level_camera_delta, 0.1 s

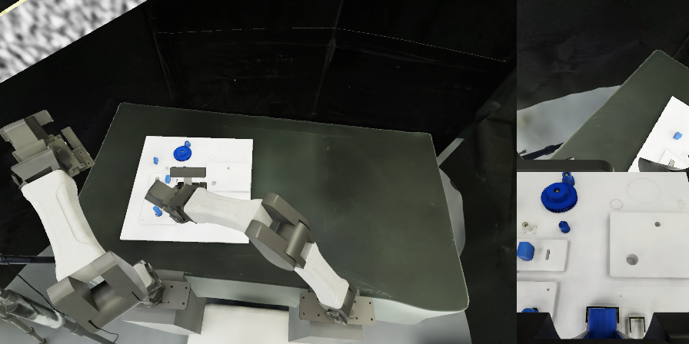R -167 862 378, 0 77 63, 100 0 0, 28. L -453 665 392, -44 68 59, 80 -1 60, 72. Camera 899, 2 86 51, 100 -3 0

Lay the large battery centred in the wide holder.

R500500500500500500518 L500500500500500500502
